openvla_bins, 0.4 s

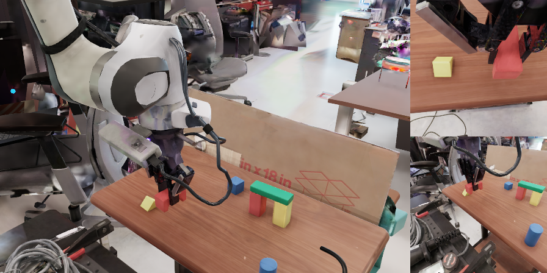R -74 120 765, 1 88 48, 70 34 -63, 30. Camera 546, 0 -89 -46

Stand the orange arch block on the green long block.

160 118 133 129 178 153 0
